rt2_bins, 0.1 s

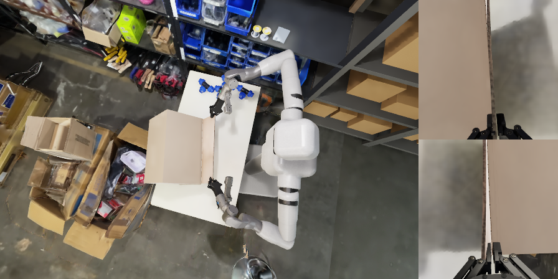R 409 -209 314, 34 66 -67, 83 11 54, 3. L 361 179 313, 46 -68 -57, -84 -11 -54, 3. Camera 369 239 1588, 3 -23 -97, -99 -14 0

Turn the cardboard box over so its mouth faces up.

0 129 130 132 128 128 126 255 130 131 132 129 128 127 255
